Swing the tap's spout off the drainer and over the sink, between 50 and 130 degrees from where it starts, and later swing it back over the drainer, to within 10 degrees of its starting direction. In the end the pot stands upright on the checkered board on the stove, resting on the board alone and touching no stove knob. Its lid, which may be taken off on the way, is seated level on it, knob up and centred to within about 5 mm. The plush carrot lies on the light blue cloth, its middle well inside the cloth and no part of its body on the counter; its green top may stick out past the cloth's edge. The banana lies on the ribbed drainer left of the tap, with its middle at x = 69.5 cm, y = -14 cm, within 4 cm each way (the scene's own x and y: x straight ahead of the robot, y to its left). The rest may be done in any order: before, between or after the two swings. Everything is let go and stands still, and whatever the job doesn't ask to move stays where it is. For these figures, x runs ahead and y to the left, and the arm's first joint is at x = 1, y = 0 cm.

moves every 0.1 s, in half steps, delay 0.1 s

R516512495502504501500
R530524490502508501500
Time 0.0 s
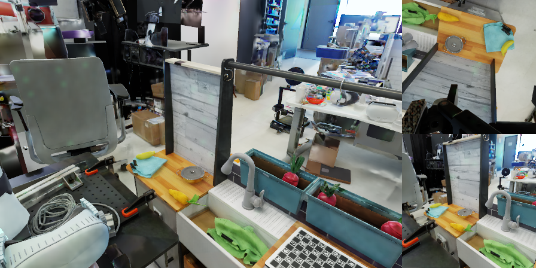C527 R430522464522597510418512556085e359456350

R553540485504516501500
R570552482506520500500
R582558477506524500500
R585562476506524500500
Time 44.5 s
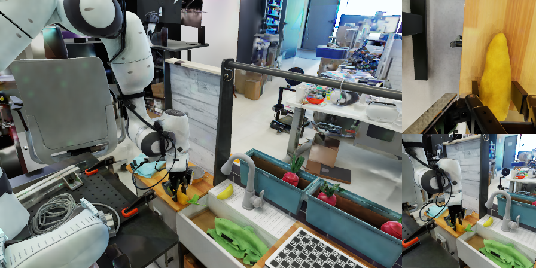C527 R478665438499600500569501572036e433502408

R500502500500500500469
R500502500500500500474
R500502500500500500473
R500502500500500500473
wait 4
R500480500
R500460500500498500490
R499432504500494500490
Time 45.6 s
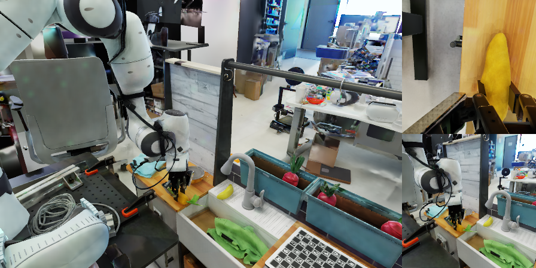C527 R478665438499600500569501572027e432501408

R494408506500492500490
R477410526500488500490
R461420545500486500490
R445446563498486499490
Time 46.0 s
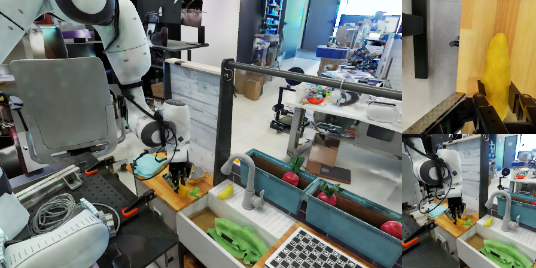C527 R478655441499600501568500573027e429495406

R436468572498486499490
R435484576499488498490
R439492576499490498490
R446494575499492498490
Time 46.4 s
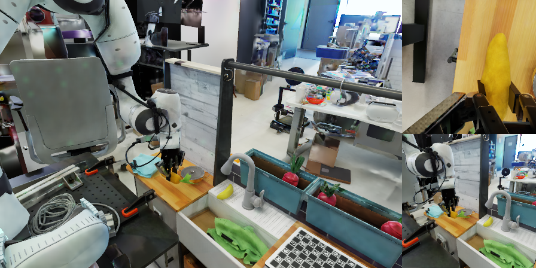C527 R468651452498600501562500578027e423491410

R449494577499494498490
R455494580499494498490
R457494585499494498490
R459496588497494497490
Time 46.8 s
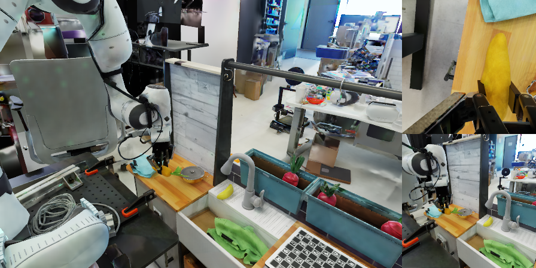C527 R459650463498600501559501581027e417491414

R459498588497494497490
R460502588497492495490
R463506587497492495490
R465510588497492495490
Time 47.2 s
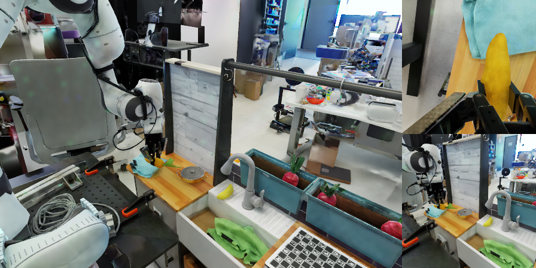C527 R449648475497600501556501583027e411491419

R465512588497492495490
R467512588497492495490
R466514590497492495490
R467526588498492493490
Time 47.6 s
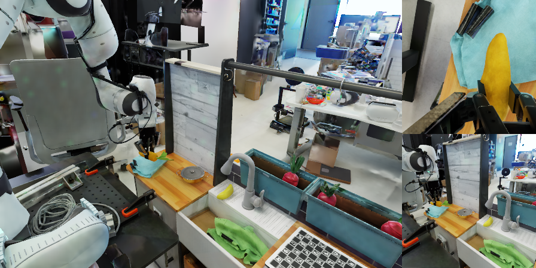C527 R441648487496600501552501585027e406493423

R473536582498492493490
R485536562498494493490
R500548542498496493490
R513554527498498493490
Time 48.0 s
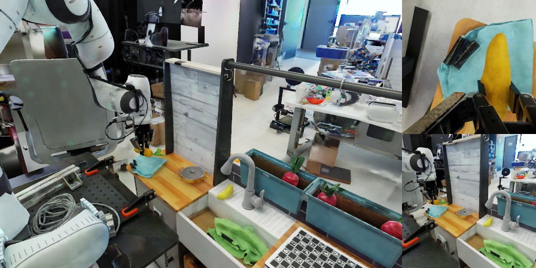C527 R434650496496600501549501587027e403497427

R517556520498500493490
R518552518498500493490
R515544519500500494490
R514536521500500492490
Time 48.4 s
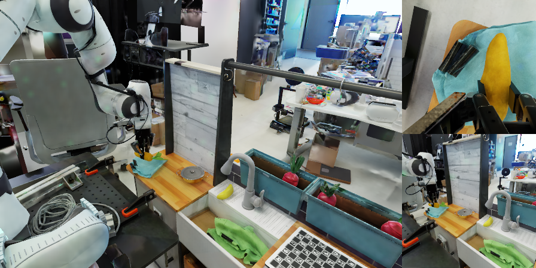C527 R434656497496600500549502587027e403502430

R515532519500500492490
R515530519502498492490
R513532519502498492490
R513532519502498492490
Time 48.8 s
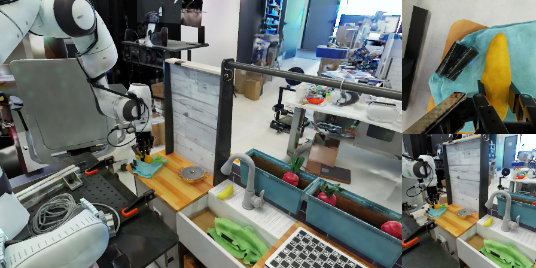C527 R434659497496600499550503587027e404505431

R513528519502498492490
R515522519502498492490
R515516519502498492490
R513512519502498492490
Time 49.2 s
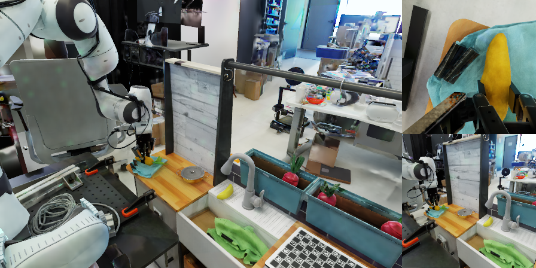C527 R434662497496600499550503587027e404507432

R514512517502498492490
R514512517502498492490
R512512514502498492490
R508510509
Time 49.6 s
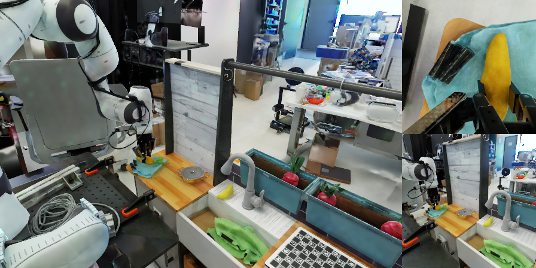C527 R435662499497600500549502587027e404508432

R503506505
hold
hold
hold
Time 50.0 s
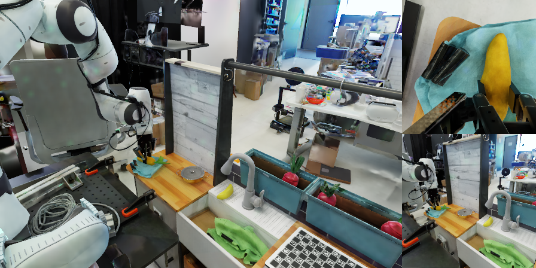C527 R435663500499600500549500587027e403510433

hold
hold
R501498498499502502532
R501498498499502502531
R501498498499500502532
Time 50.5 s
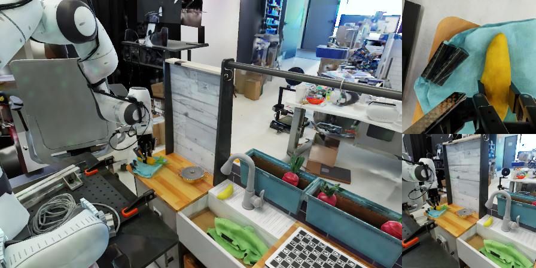C527 R435663500500600500549500587031e403510433

R501500498499500502523
R499500498499500502514
R499500498499500502505
hold
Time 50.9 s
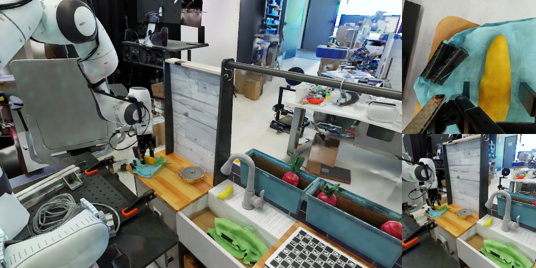C527 R436663500500600500549500587059e403510433

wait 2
R496498499
R496498499
R496498501
R496498501
R498472501501494498500
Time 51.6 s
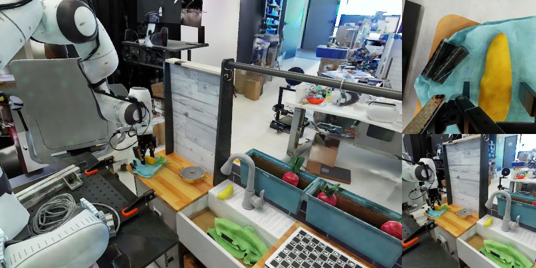C527 R436663499499600500549501587059e403509433

R498446501499490496500
R500418500498486493500
R497396495496482493500
R504386480495480490500
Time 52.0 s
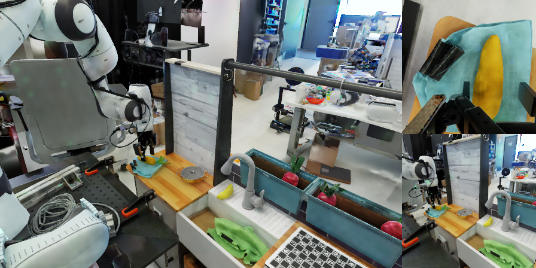C527 R436659502500600500546500589059e403506432

R512386466495478490500
R535414446495478488500
R555444429495478488500
R569470419493478488500
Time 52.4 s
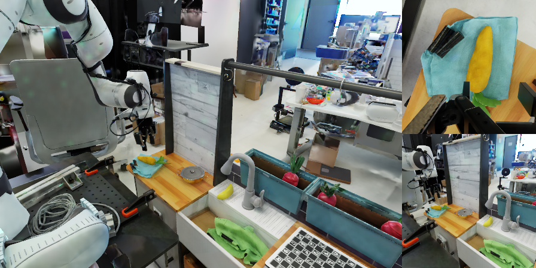C527 R439645501504600500537499593059e401497428

R575486418495478490500
R577492425497480489500
R578494430501480490500
R577492434501480490500
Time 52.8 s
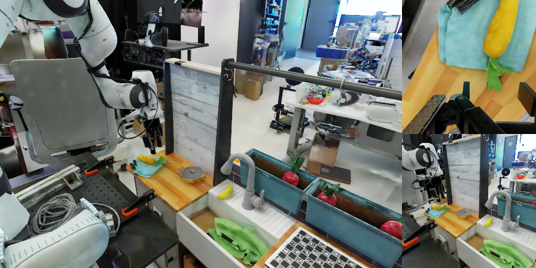C527 R451644490508600496529501596059e404494425

R571490438501480490500
R552486453502484492500
R543486461502486492500
R535486467502486492500
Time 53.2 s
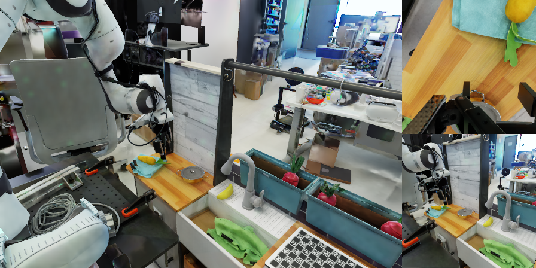C527 R462645482512599496521501598059e408494423

R532486470502488492500
R528486471502488494500
R522486475502490494500
R519486479502492494500
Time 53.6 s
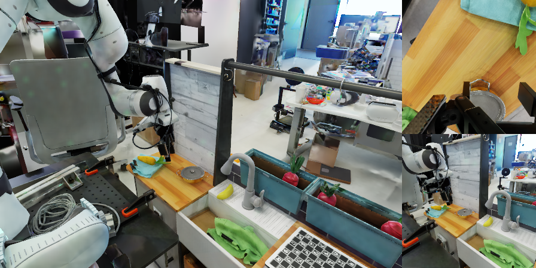C527 R466646478513599496517501599059e410494422

R518486482502492494500
R516486482502492494500
R518486482504492495500
R519486481504492495500
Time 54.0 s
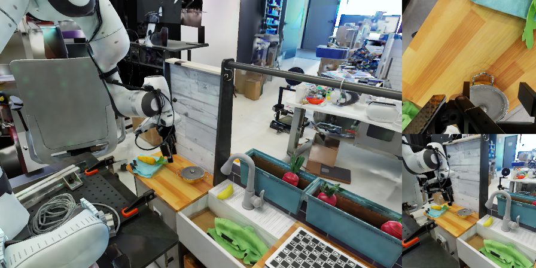C527 R469645477514599496515502599059e411494421

R514486483504494495500
R508486488503496497500
R503486490501496496500
R500486494501496496500
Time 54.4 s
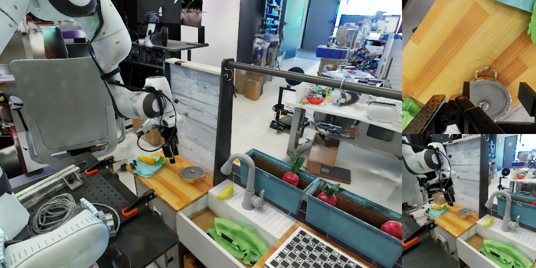C527 R471646475515599496514501599059e412494421

R500486494501496496500
R500486494
R500486494
R500488494
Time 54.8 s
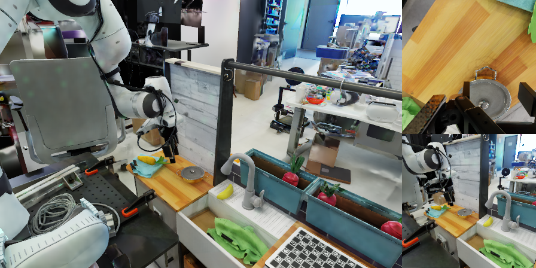C527 R471645475515599497513501599059e412494421

R499492496
R498496499
hold
hold
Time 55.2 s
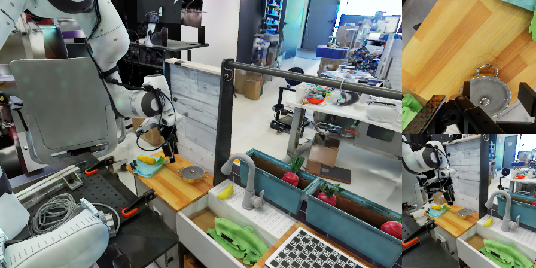C527 R471643474516599497512501599059e411493420

hold
R502504501
R502504501
hold
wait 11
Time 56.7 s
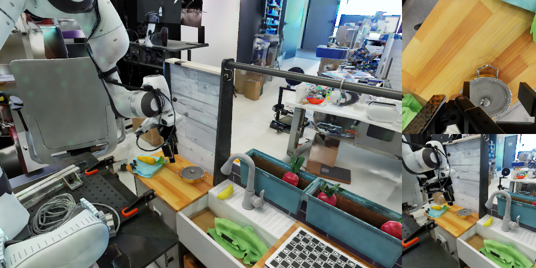C527 R471644474516599497512501599059e411493421

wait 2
R503510503
R505520504
R510550503502504501500
R513568504
R513566504
R513566506
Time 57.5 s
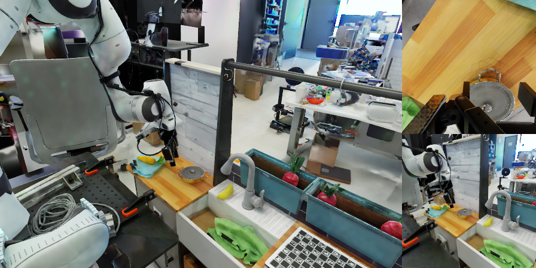C527 R471649473517599497512501599059e412496422

R512558508
R512550510
R509542511
R507534511
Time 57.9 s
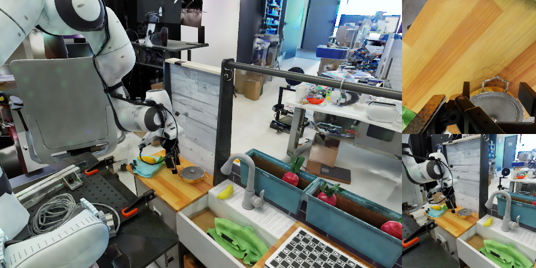C527 R473657473517598497512501599059e414503425

R505528512
R505526512
R503524511
R503524509503504503500
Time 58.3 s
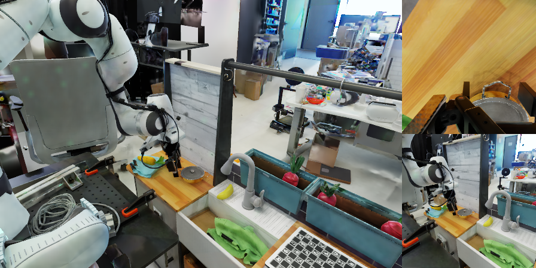C527 R474661473518598497512501599059e415507426

R501524509503504503500
R501518509503504503500
R499512510503504503500
R499508510503504503500
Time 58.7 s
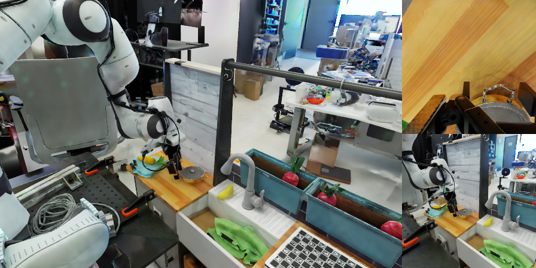C527 R475664473518598496512501599059e416509427

R497504510503504503500
R497502510503504503500
R496502507503504503500
R496502505
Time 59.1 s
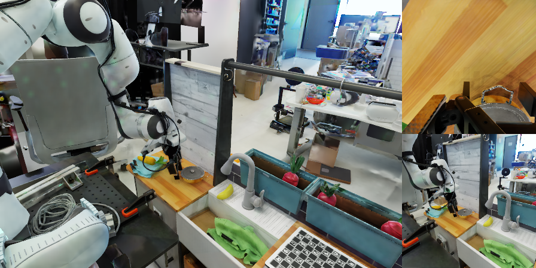C527 R475664474518598497512501599059e416510427

R499502504
hold
hold
hold
